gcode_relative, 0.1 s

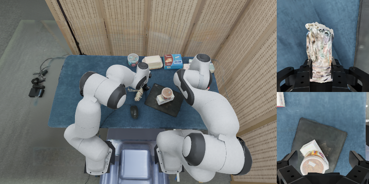R 349 -350 260, 0 0 -100, -99 15 0, 85. L 469 -62 40, 0 0 -100, -42 -91 0, 25. Camera -167 -13 1210, 47 -2 -88, -2 -100 1

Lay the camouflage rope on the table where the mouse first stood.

T2 G91 G1 X0.0 Y6.5 Z8.7 A0.0 B0.0 C0.0 S0.0
